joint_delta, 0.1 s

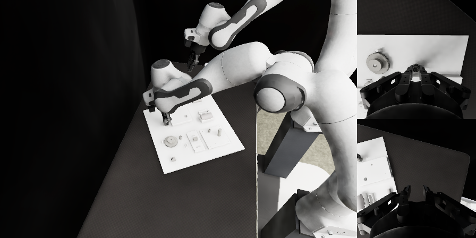R joints -36 19 28 -125 -1 157 -73, 626 -319 148, 29 10 -95, 32 -95 0, 33. L joints -26 48 5 -84 -5 131 -99, 666 -11 39, -1 0 -100, 57 -82 -1, 15. Camera 407 676 890, 18 -63 -75, -96 -27 0

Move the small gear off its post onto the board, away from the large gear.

R500500500500500500500499 L500500500497500504500485
